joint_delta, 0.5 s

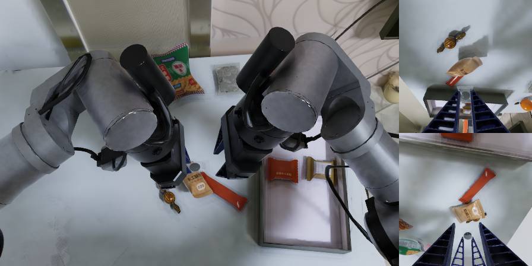R joints -62 -26 24 -94 -64 107 57, 392 -23 114, 0 26 -97, -100 0 0, 42. L joints -72 46 -48 -95 85 87 -62, 392 38 108, 0 -26 -97, 100 0 0, 18. Camera 155 34 768, 42 -4 -91, -8 -100 0

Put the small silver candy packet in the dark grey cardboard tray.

R460506570531479447535485 L500500500500500500500495
